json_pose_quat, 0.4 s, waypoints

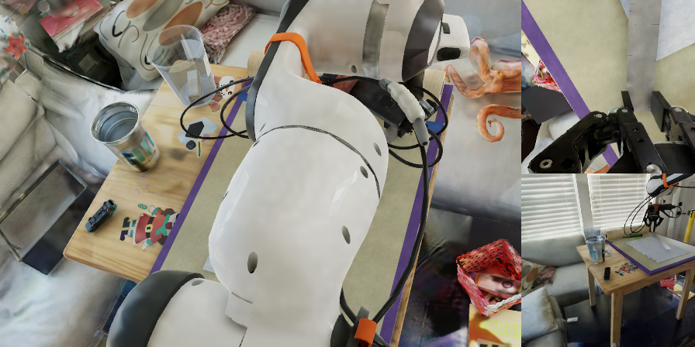R 664 -194 50, -2 2 -100, 65 76 0, 25. Camera 151 -179 724, 51 26 -82, 13 -97 -22
{"arm": {"position": [0.664, -0.194, 0.050], "rotation": [0.011, -0.348, -0.938, -0.006], "gripper": 0.025}}

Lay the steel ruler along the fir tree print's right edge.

{"arm": {"position": [0.659, -0.185, 0.059], "rotation": [0.022, -0.164, -0.986, -0.003], "gripper": 0.000}}
